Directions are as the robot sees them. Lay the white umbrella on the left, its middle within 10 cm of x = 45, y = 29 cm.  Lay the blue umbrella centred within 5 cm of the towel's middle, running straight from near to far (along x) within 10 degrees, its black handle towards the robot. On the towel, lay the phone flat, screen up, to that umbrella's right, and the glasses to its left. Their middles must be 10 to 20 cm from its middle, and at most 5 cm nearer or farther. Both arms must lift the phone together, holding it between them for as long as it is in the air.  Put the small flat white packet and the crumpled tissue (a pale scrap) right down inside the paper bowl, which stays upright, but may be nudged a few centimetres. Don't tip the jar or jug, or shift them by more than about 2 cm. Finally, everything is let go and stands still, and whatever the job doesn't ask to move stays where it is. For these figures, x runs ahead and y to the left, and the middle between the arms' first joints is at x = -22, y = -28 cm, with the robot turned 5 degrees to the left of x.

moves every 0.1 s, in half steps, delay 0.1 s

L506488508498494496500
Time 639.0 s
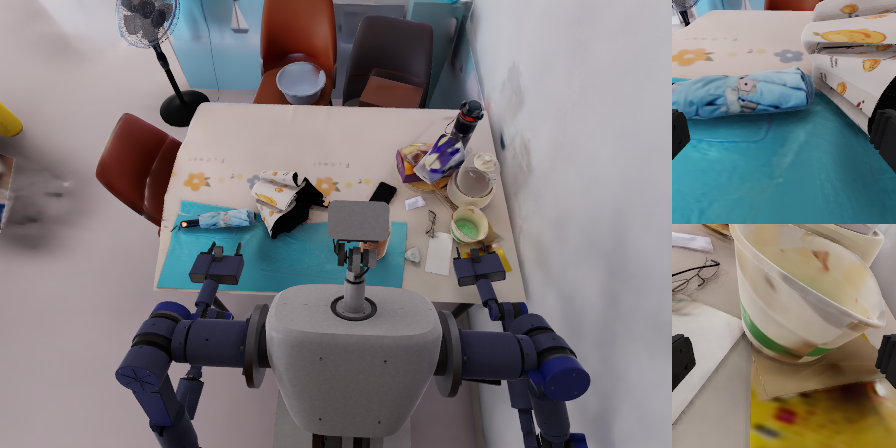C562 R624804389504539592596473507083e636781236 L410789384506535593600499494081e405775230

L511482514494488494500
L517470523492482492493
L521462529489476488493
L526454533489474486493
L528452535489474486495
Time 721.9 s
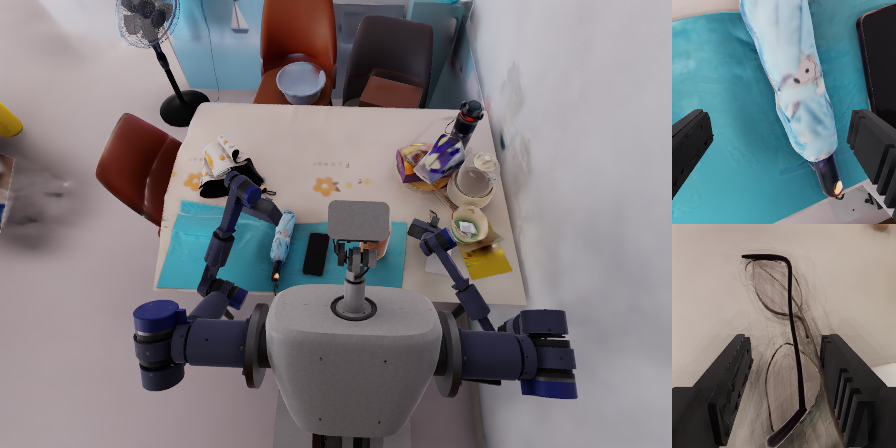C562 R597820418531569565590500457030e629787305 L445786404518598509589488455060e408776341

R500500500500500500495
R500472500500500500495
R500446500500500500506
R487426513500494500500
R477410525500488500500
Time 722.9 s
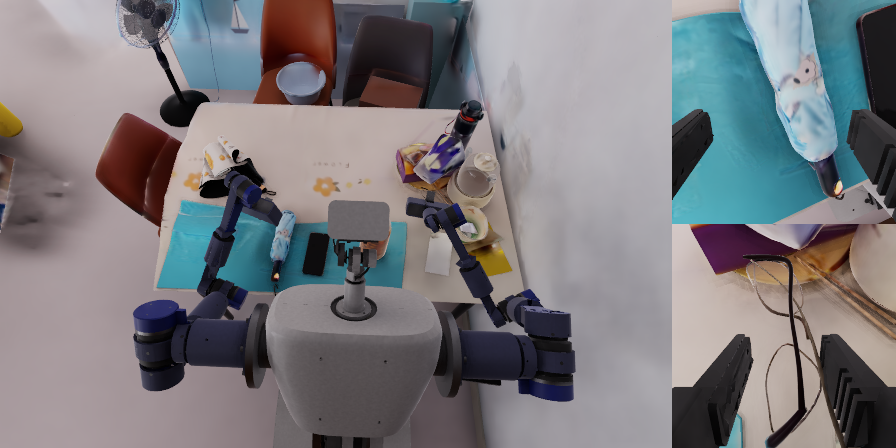C562 R585790430515570570598500480030e629779323 L445786404518598509589488455060e408776341

R454426550500474500500
R464442540500480502500
R475456529502486502500
R489478515502494500500
R498494504
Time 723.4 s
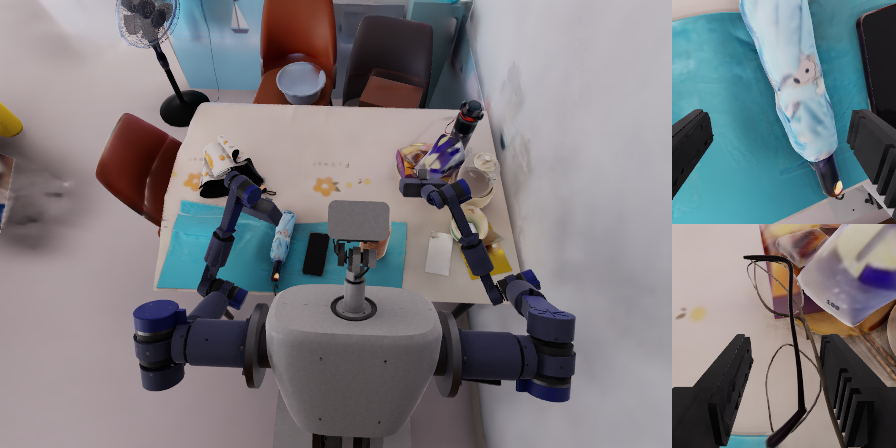C562 R576775441501569572600500499030e627771336 L445786404518598509589488455060e408776341

hold
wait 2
R488504499498494500500e500498502
R458510500496482498500e496494508
R420516500494468496500e489486519
R386520493492454496500e485480525
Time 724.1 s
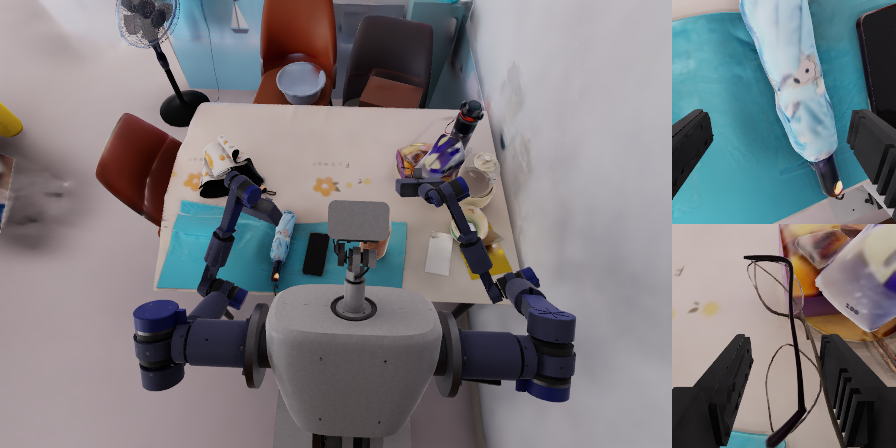C562 R569776441495571570600499508030e626769338 L445786404518598509589488455060e408776341

R363522486490442496500e481474531
R349522477492436498500e480468535
R342518465494434500500e480464537
R346514457494434502500e476460539
R358508454498438504500e476458537
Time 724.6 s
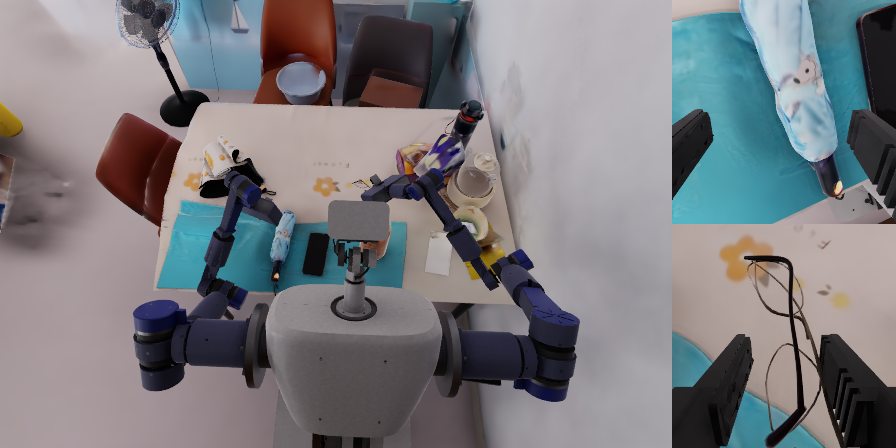C562 R530782434460576551578499563030e621762346 L445786404518598509589488455060e408776341

R374504454500442506500e478458535
R392500459500448508500e477458533
R410494468502458508500e479460529
R429492477504468508500e483462525
R447494484504476508500e487470519
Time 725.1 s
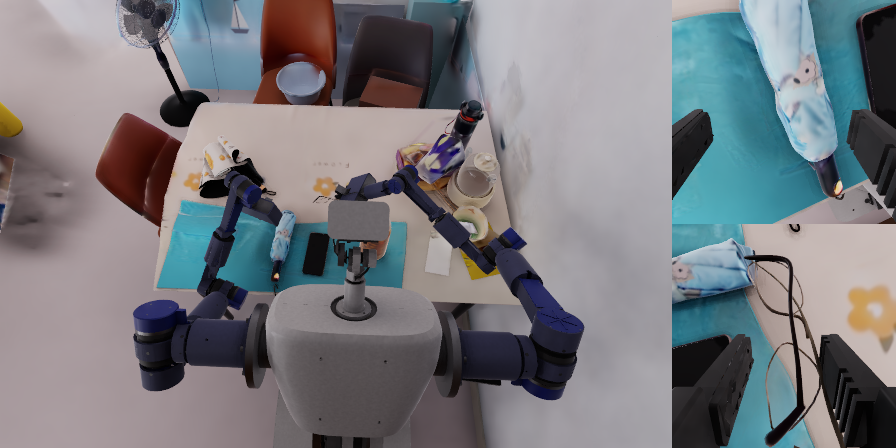C562 R499783423436572526538501592030e615751355 L445786404518598509589488455060e408776341

R464494492502482506500e489478515
R480496497502490502500e492486508
R492498498e498494504
R498498500
hold
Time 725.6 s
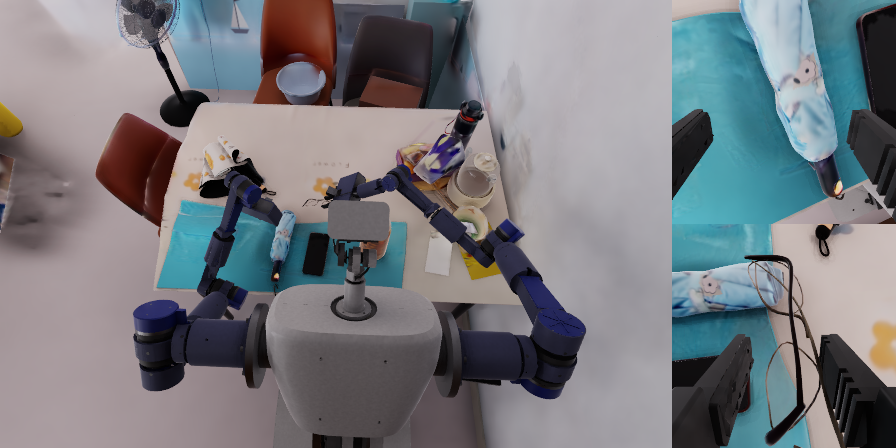C562 R492782422431570520527500596030e613747358 L445786404518598509589488455060e408776341

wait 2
L502500502500502500500e500500500
L506502504500508498500e500498502
L510504508500516494500e500498502
L517504513500524490500e502496506
L521504517501528486500e502496508
L527504519503532482500e502496508
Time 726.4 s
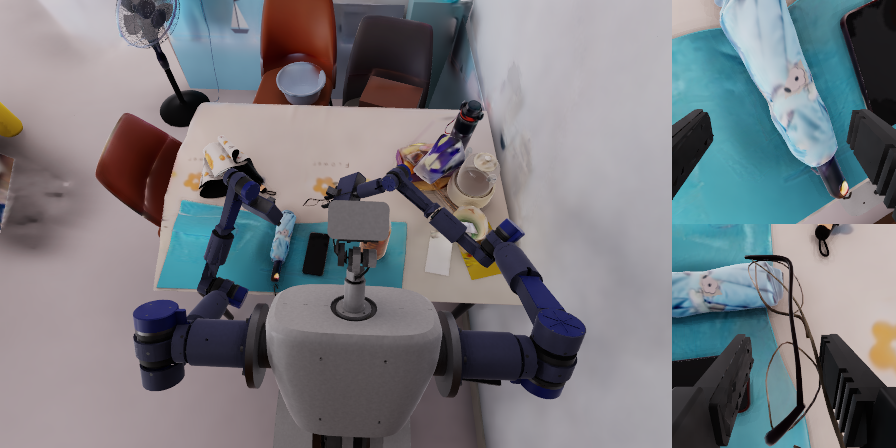C562 R492782422431570520527500596030e613746358 L448786406524597507580484442060e408775342

L531502521503538480500e504494510
L533500523505540478500e507492512
L535498524509540474500e505492512
L539494524511540469500e505492512
L539490524513538469500e505492512
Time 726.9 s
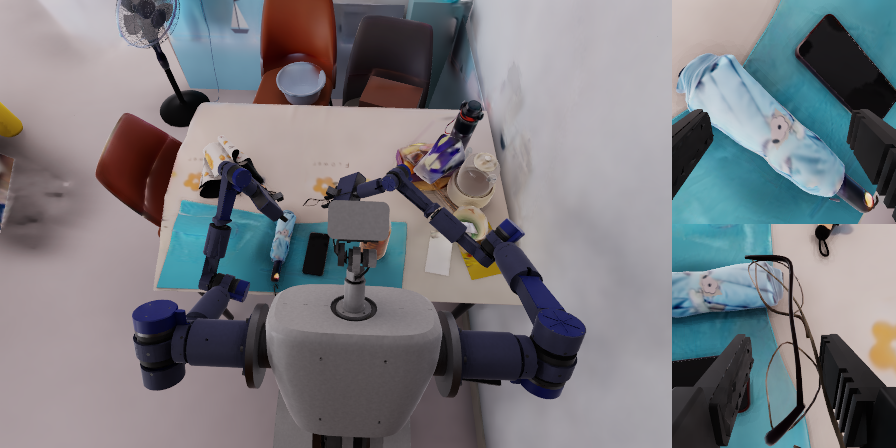C562 R492782422431570520527500596030e613746358 L457787412546589499548474416060e409774345

L539484526517536467500e505492512
L537482526519534467500e507492512
L535480526521532467500e507492512
L535476524521528467500e505492512
L531476523519522469500e504492510
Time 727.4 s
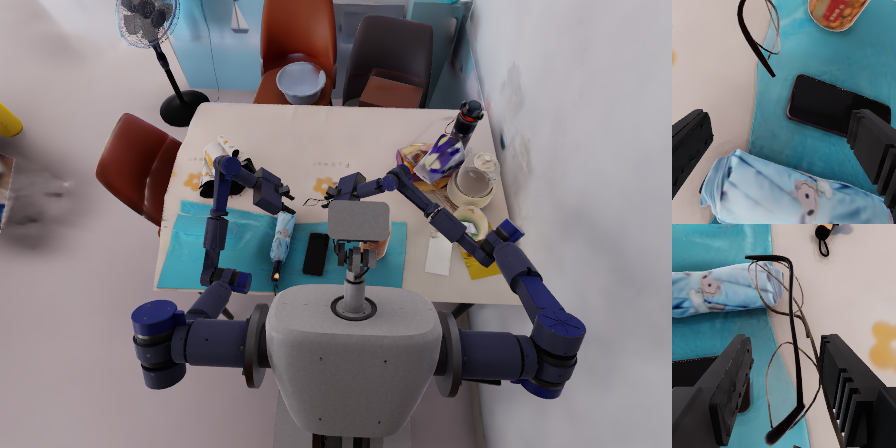C562 R492782422431570520527500596030e613746358 L467782419570571493509482402060e411772348

L527476521519518473500e504494508
L523478519517514477500e504494508
L517482515515510481500e504496506
L513486511511508485500e502498504
L506492508506504492500e500498504
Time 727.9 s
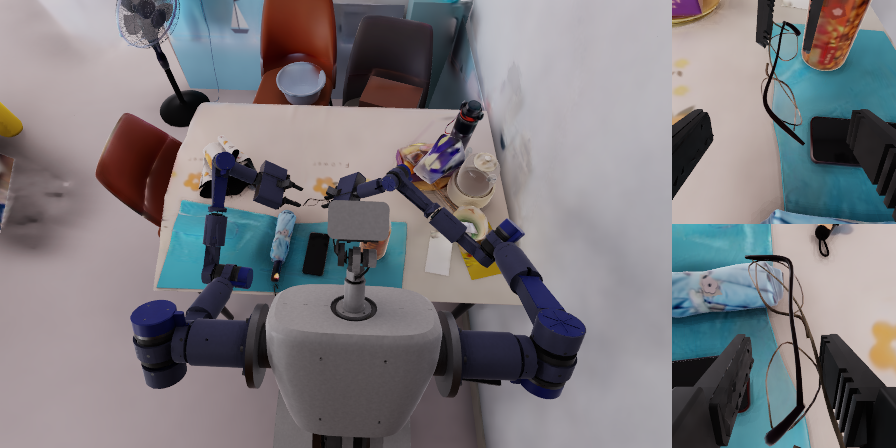C562 R492782422431570520527500596030e613746358 L473777424583555492491498400060e412770350

L502496504e500500502
hold
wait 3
L506504498500502500495
L512510493500502500495
L514508493
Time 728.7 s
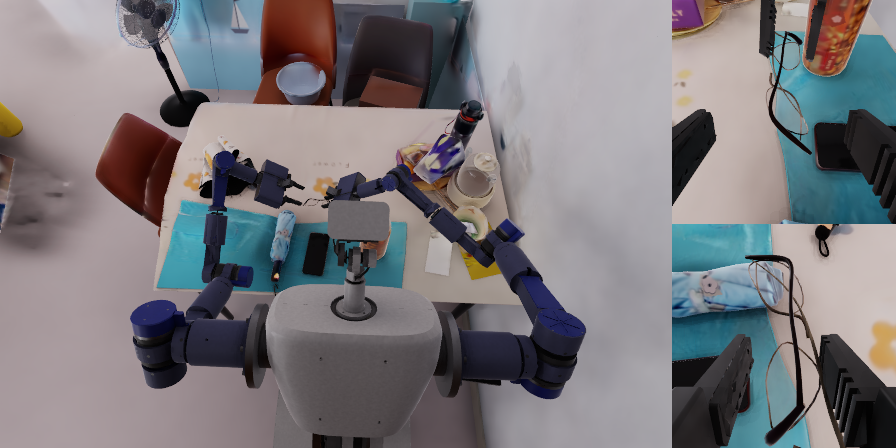C562 R492782422431570520527500596030e613746358 L474776424584553492490500401057e412770350

L512508495
L510508496
L508506496
L508506496
L506506498
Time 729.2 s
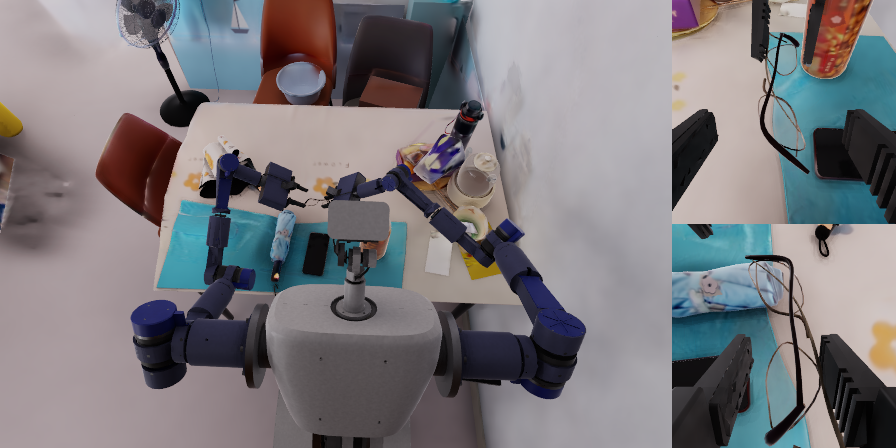C562 R492782422431570520527500596030e613746358 L477778423584553491490500401056e414771349

L506504500
L506504500
L506504498
L506504498
L506504500
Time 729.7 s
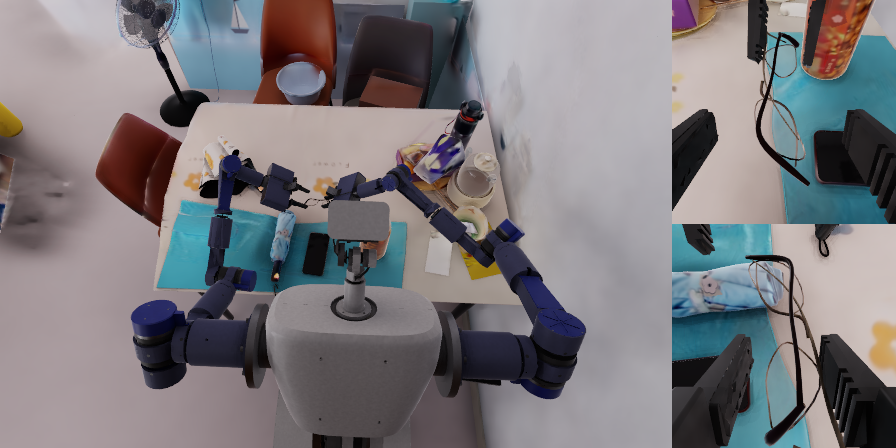C562 R492782422431570520527500596030e613746358 L479779422584553491490500401056e415771348

L506502500
L506504500
L506504500
L506504500
L506504500
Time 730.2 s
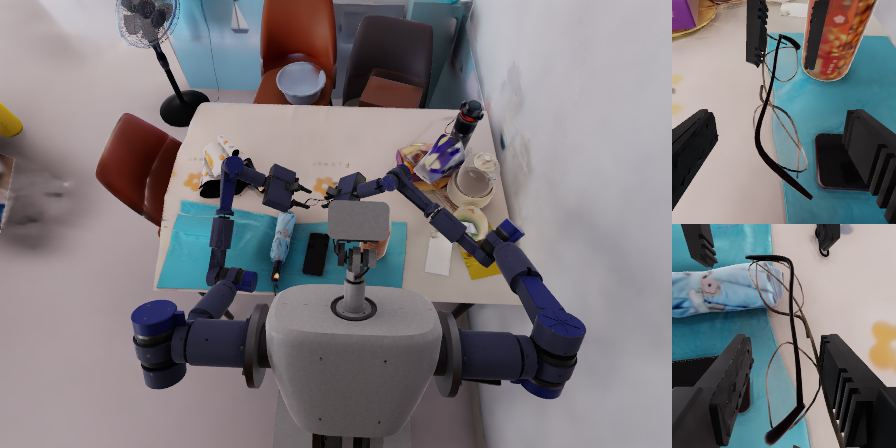C562 R492782422431570520527500596030e613746358 L480780422584553491490501401056e415772348

L506502500
L504502500
L502502500500502500495
L500500500500502500495
L500500500500500500491
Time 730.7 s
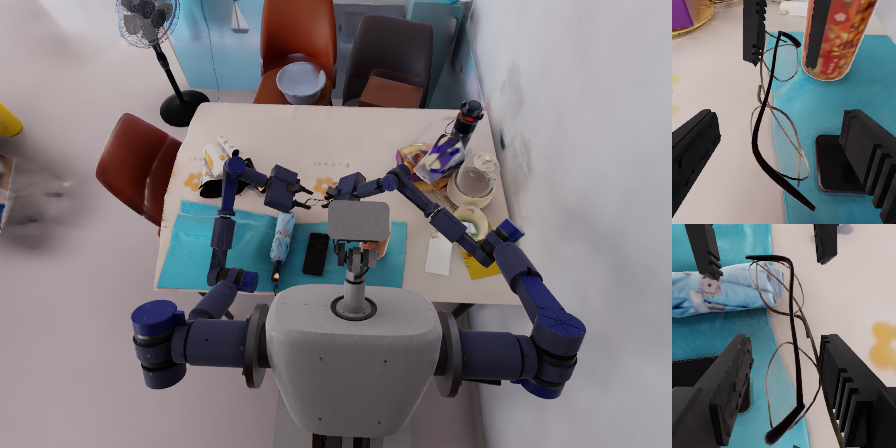C562 R492782422431570520527500596030e613746358 L481781422584553491489500401053e416772347

L500500500500500500491
L500500500500500500491
L500500500500500500491
L500500500500500500491
L500500500500500500491
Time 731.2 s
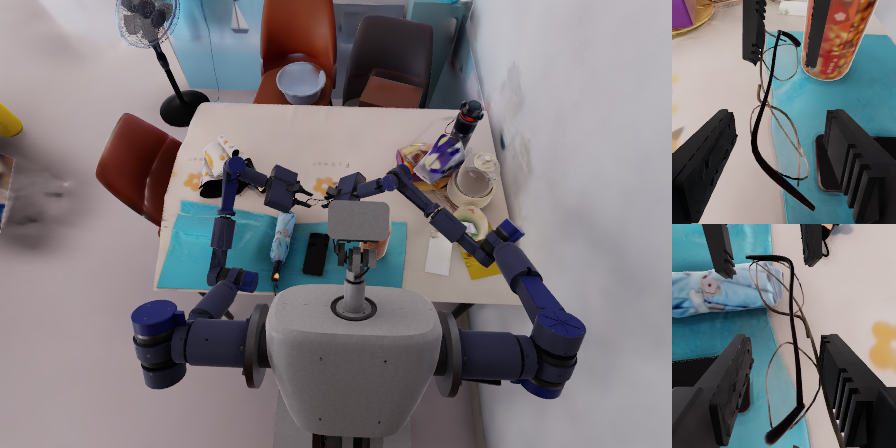C562 R492782422431570520527500596030e613746358 L481781422584553491489500401038e416772348

L500500500500500500491
L500500500500500500491
L500500500500500500491
L500500500500500500491
L500500500500500500491
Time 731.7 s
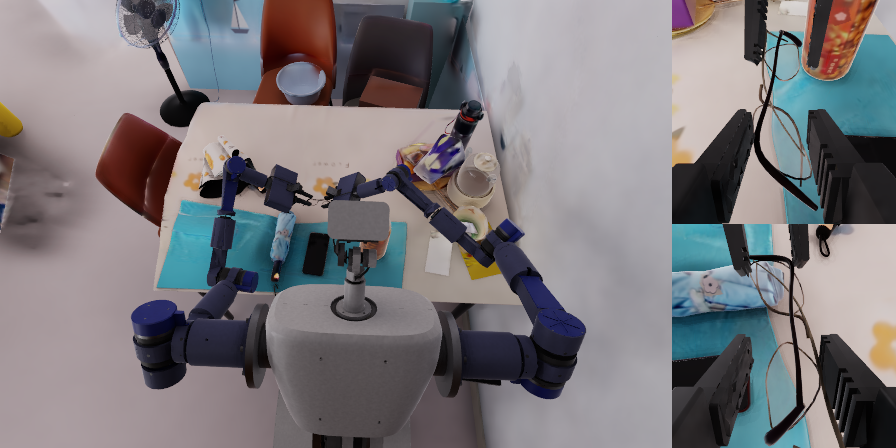C562 R492782421431570520527500596030e613746358 L481781422584553491489500401023e416772348

L500500498500500500491
L500500500500500500495
L500500500500500500495
L500500500500500500495
L500500500500500500506
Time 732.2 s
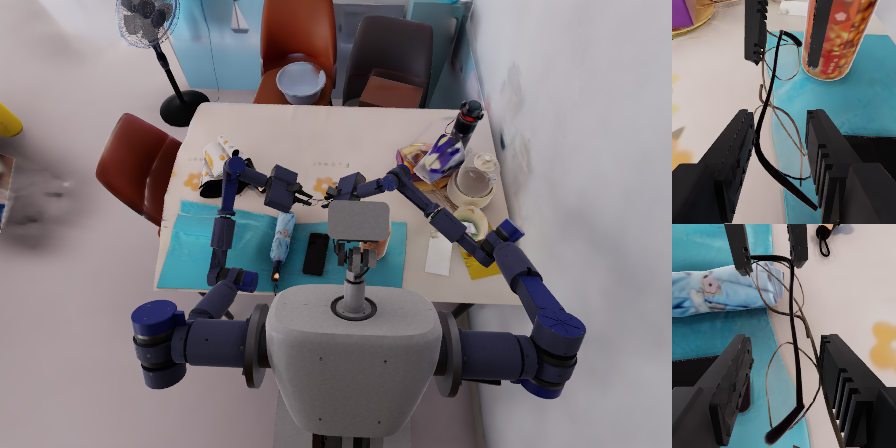C562 R492782421431570520527500596030e613746358 L481781422584553491489500401022e416772348

hold
hold
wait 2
R500500500500500500526
R500500500500500500526
R500500500500500500514
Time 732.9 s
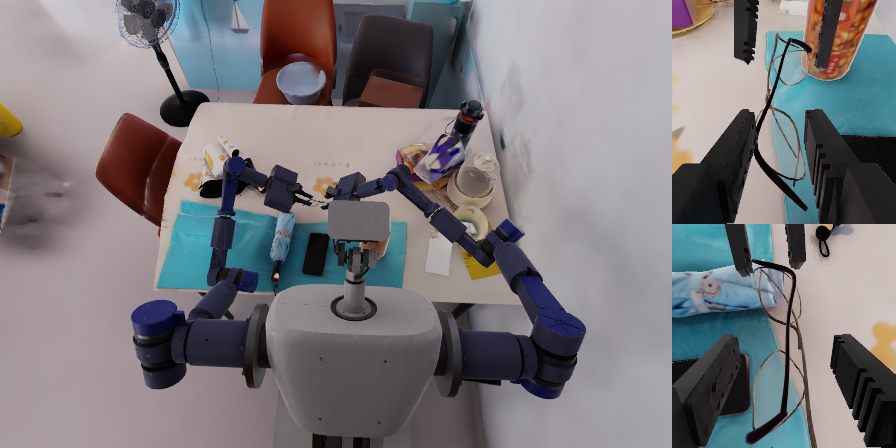C562 R492782422431570520527500596048e613746358 L481781422584553491489500401020e416772348

L500500500500500500506
hold
L500500500500500500506
hold
L500500500500500500506
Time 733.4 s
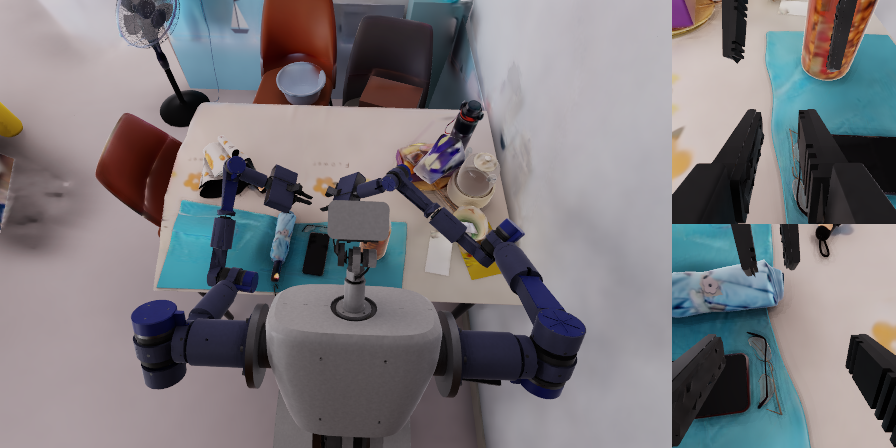C562 R492782422431570520527500596055e613746358 L481781422584553491489500401015e416772348

hold
hold
hold
hold
R514488495 L500500500500500500514
R526474491
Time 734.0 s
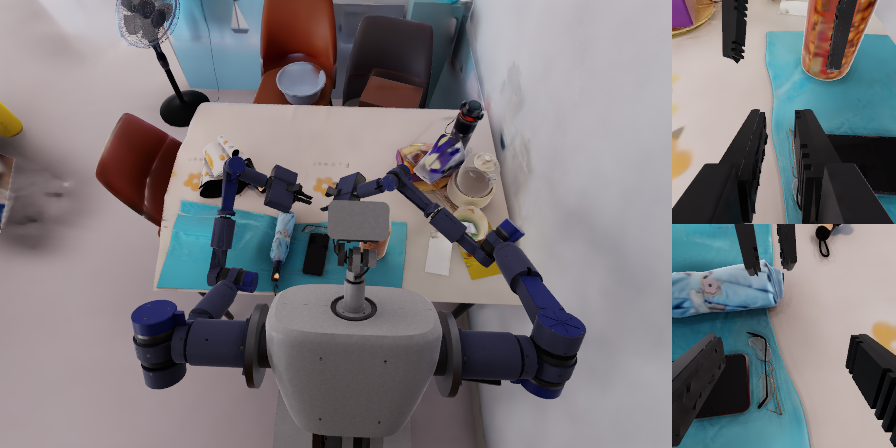C562 R493781421431570520527500596055e614746358 L481781422584553491489500401016e416772348

R538460494 L500500500500500500491
R546448498 L500500500500500500491
R542446506 L500500500500500500494
R535448512
R527458513
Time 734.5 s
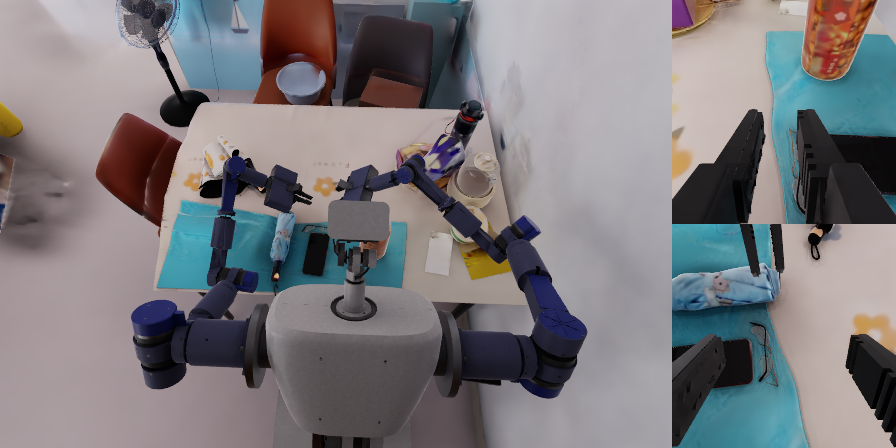C562 R503770421431570520527500596055e622742360 L481781422584553491489500401014e416772348

R518468509
R508484504
R502496500
hold
hold
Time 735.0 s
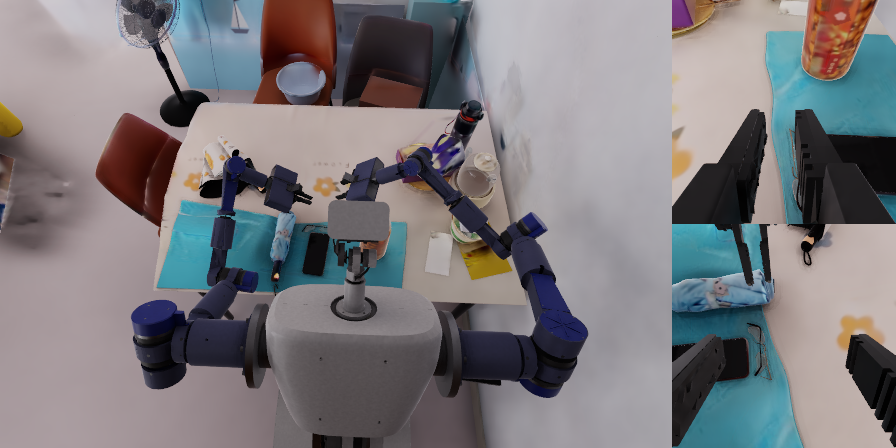C562 R506764423431570520527500596055e625739361 L481781422584553491489500401013e416772348

L500500500500500500525
L500500500500500500525
L500500500500500500513
hold
hold
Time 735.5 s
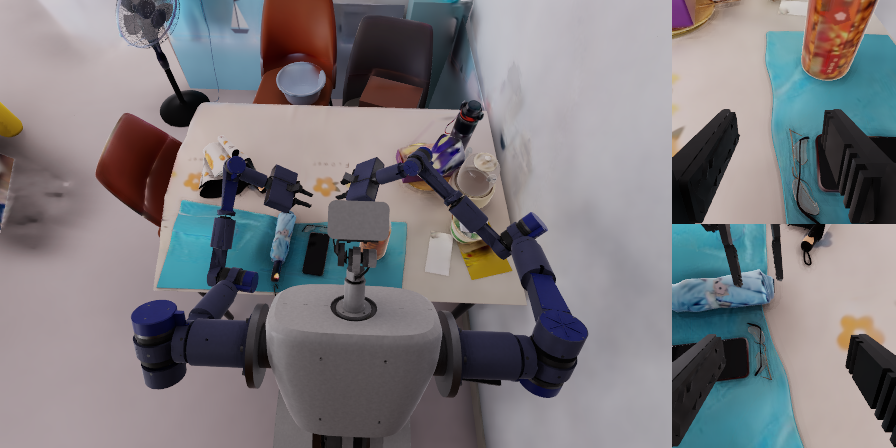C562 R506764423431570520527500596055e625739361 L481781422584553491489500401037e416772348

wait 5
L502512496498500506500e502500500
L507542488495500524500e508498500
L507576480490500544500e514496501
L501596474491498560500e520494503
L489598476495494572500e524494501
L477588483501490574500e528492501
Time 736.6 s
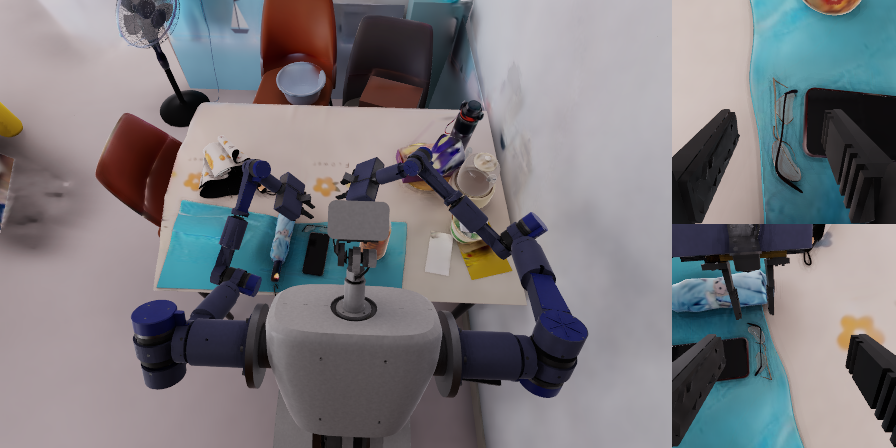C562 R506764423431570520527500596055e625739361 L482798418558581488493490401037e419770348

L472566491509490570500e528492499
L472542499513490561500e526492499
L478522505514492545500e520494499
L488508503511496526500e512498497
L496502500504498510500e504500498
